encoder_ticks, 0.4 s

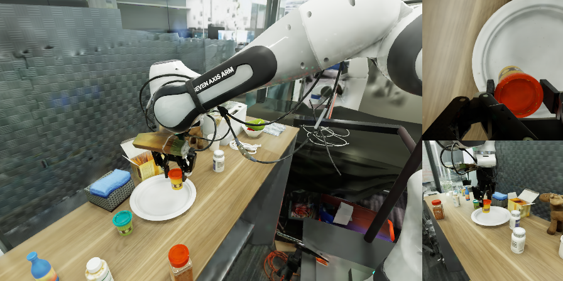R joints 5 17 -5 -105 3 120 80, 626 6 103, -1 3 -100, 99 14 0, 51. Camera 301 429 530, 37 -79 -49, -90 -43 0
2105,2237,1986,857,2081,3418,2958,51

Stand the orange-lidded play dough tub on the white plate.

2133,2266,1988,843,2055,3465,3015,11
